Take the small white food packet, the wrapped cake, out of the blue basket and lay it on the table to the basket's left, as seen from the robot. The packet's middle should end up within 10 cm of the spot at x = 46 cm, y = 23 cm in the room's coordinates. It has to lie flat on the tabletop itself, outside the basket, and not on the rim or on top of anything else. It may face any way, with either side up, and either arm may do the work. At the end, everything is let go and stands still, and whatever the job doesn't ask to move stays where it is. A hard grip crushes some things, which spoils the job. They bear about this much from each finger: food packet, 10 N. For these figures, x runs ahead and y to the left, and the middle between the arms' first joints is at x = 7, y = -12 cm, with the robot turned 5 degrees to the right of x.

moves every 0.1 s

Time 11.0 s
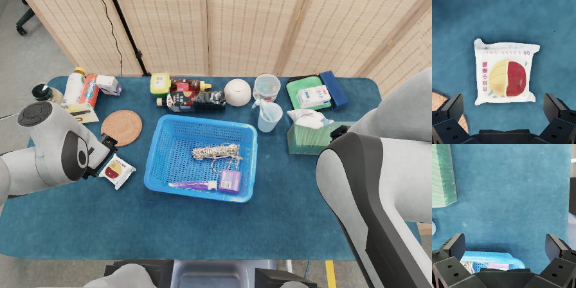C568 R564634284500600500493500400085e553550166 L406686305501600500447500415085e426544226

L500469498
L500487499
L500497499
hold
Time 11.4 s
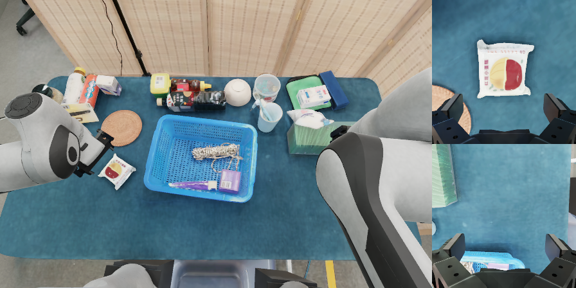C568 R564634284500600500493500400085e553550166 L407681305501600499447500415085e426543219

hold
hold
hold
hold
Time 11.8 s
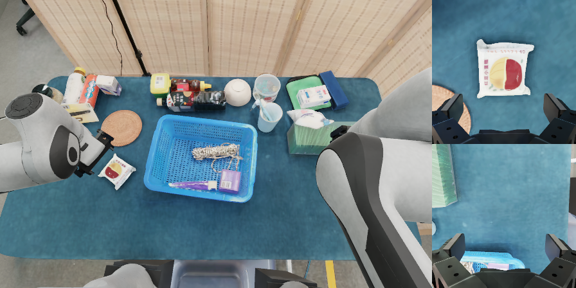C568 R564634284500600500493500400085e553550166 L406681305501600499447500415085e426543219

hold
hold
hold
hold
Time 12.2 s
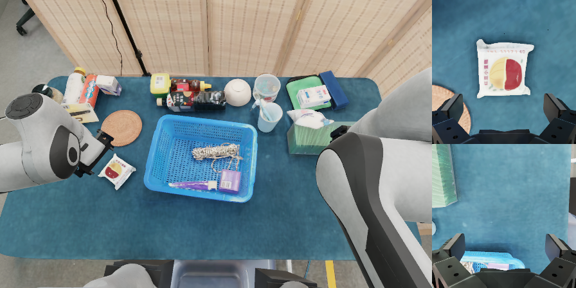C568 R564634284500600500493500400085e553550166 L406681305501600499447500415085e426543219

hold
hold
hold
hold
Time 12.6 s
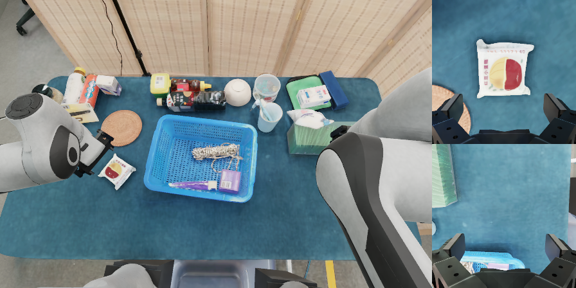C568 R564634284500600500493500400085e553550166 L406681305501600499447500415085e426543219

hold
hold
hold
hold
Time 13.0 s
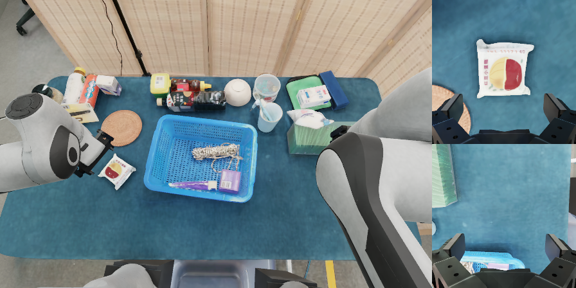C568 R564634284500600500493500400085e553550166 L406681305501600499447500415085e426543219

done
